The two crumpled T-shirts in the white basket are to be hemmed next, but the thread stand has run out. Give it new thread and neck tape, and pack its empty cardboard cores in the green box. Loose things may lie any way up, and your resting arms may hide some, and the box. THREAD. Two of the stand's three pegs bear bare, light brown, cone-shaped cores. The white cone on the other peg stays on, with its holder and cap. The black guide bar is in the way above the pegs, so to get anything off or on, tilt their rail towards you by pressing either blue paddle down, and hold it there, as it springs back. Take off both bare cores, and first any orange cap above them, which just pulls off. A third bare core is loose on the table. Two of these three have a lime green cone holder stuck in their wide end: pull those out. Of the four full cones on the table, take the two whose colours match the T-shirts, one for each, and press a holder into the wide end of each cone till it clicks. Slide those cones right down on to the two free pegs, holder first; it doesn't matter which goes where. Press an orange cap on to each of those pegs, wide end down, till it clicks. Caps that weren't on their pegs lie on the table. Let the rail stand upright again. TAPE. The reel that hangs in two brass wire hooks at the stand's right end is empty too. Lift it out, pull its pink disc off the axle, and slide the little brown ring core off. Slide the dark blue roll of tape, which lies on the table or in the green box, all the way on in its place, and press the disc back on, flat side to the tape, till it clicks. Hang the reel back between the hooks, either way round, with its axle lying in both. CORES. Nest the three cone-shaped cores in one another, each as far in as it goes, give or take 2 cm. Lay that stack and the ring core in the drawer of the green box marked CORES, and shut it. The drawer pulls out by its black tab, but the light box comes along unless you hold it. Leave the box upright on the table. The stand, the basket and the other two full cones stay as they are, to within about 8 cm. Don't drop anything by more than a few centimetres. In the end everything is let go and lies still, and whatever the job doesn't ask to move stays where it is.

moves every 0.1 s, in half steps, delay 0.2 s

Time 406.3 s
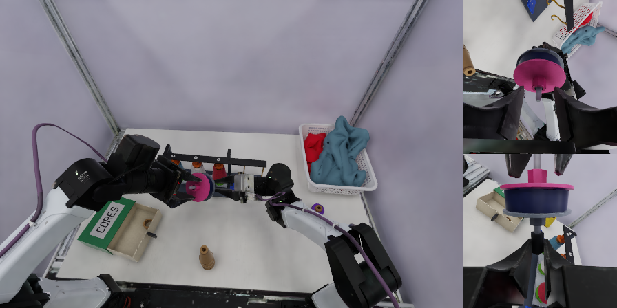C551 R487654342400495496499444583017 L479633330548572550538432562047

R565564536492534476490 L486494489
R568572538491534473490 L490498494
R572576536492536471490 L493494496
R566566530493532474490 L495492497
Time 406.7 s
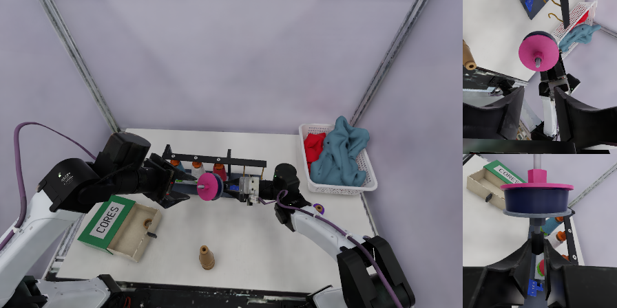C551 R495661347401504510506444583017 L477631328548572550538432562047

R572568529494532472490 L497492498
R573566530494532472490
R567560525494528475490
R578554518499524468490
